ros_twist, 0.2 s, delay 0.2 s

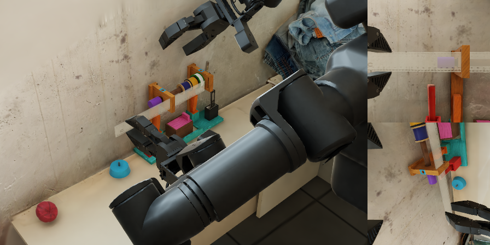R 523 107 306, 52 53 -67, -17 83 53, 108. L 466 274 178, 100 6 2, 2 1 -100, 33. Camera -318 775 904, 60 -51 -61, -65 -76 0

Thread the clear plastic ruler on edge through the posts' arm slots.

right_twist: {linear: {x: 0.000, y: 0.000, z: 0.000}, angular: {x: 0.00, y: 0.00, z: 0.00}}
right_gripper: {position: 0.108}
left_twist: {linear: {x: 0.001, y: -0.030, z: 0.000}, angular: {x: 0.00, y: 0.00, z: 0.00}}
left_gripper: {position: 0.026}
